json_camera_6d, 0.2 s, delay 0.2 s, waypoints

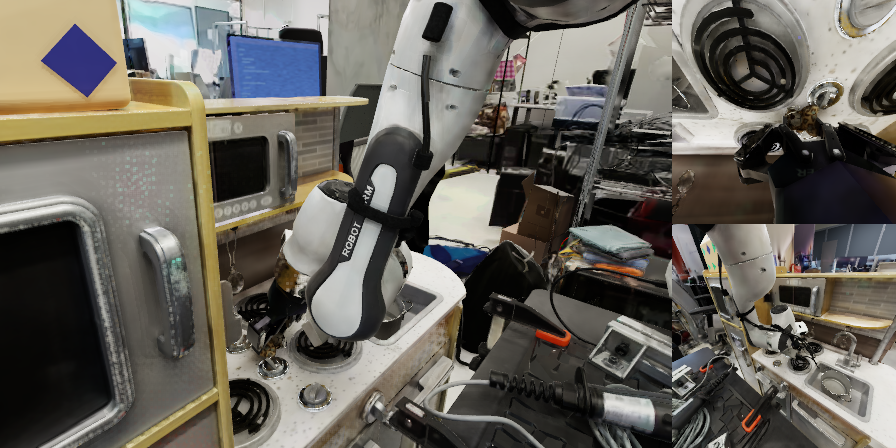R -122 210 704, -39 75 54, -56 27 -78, 49. Camera 533, 4 -93 -35
{"arm": {"position": [-0.122, 0.210, 0.704], "rotation": [0.729, 0.607, -0.317, -0.564, 0.270, -0.780], "gripper": 0.049}}

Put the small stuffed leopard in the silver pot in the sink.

{"arm": {"position": [-0.080, 0.155, 0.683], "rotation": [0.729, 0.608, -0.315, -0.566, 0.275, -0.777], "gripper": 0.009}}
